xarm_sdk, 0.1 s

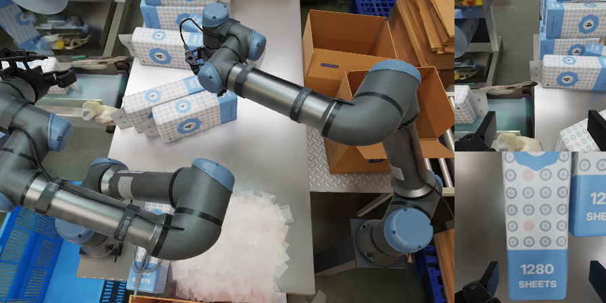R 508 97 519, -2 5 -100, 92 40 0, 88. L 375 526 748, 85 -1 -52, -2 -100 -1, 88. Camera -201 27 1415, 44 2 -90, 3 -100 -1
right.set_servo_cartesian([507.6, 97.5, 518.8, -179.9, -2.9, 113.3])
right.set_gripper_position(850)
left.set_servo_cartesian([375.3, 526.5, 748.1, -179.2, -58.5, -1.9])
left.set_gripper_position(850)

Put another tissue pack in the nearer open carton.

right.set_servo_cartesian([506.7, 97.0, 514.8, -179.8, -2.9, 113.3])
right.set_gripper_position(847)
